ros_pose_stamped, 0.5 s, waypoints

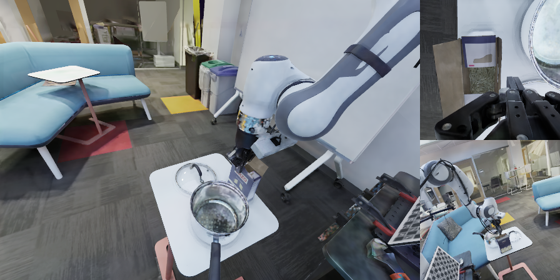R 490 305 143, 1 -1 -100, 0 100 -1, 0. Camera 222 643 537, 66 -49 -57, -53 -84 11
pose: {position: {x: 0.4902, y: 0.3054, z: 0.1430}, orientation: {x: -0.002, y: 1.000, z: -0.007, w: 0.003}}
gripper: {position: 0.0000}

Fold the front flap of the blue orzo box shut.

pose: {position: {x: 0.4872, y: 0.2710, z: 0.1476}, orientation: {x: -0.010, y: 1.000, z: 0.000, w: 0.001}}
gripper: {position: 0.0005}
